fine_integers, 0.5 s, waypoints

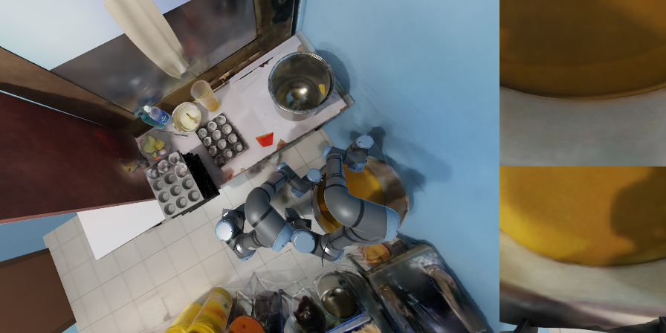R 521 -505 655, -13 -5 -99, -39 92 0, 88. L 337 -320 632, -9 -22 -97, -95 30 2, 87. Camera 304 -36 1956, 7 14 -99, 10 -99 -13
52053,-50458,65497,5992,-29436,424,8757,33714,-31970,63225,17382,-23652,1852,8732

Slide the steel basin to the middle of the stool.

52548,-51989,65766,5512,-29531,391,8760,36439,-35725,64083,16086,-24335,2107,8752
